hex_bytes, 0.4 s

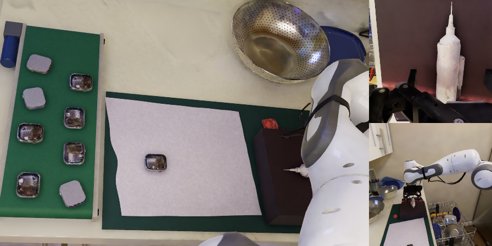R 501 763 431, -1 100 0, -11 0 99, 87. Camera 859, 21 82 53, 97 -25 0

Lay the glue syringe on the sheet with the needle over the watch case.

7FB8008E48008008009F0
